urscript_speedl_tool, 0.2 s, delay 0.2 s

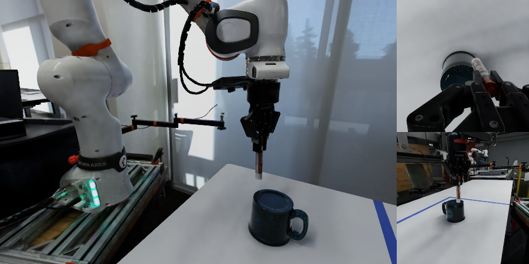R 159 195 504, 2 100 -2, 77 -1 64, 18. Camera 399, 0 30 96, 100 0 0

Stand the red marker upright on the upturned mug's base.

speedl(in_tool([-0.046, -0.021, 0.056, 0.00, 0.01, 0.01]), a=5)
rq_move(255)
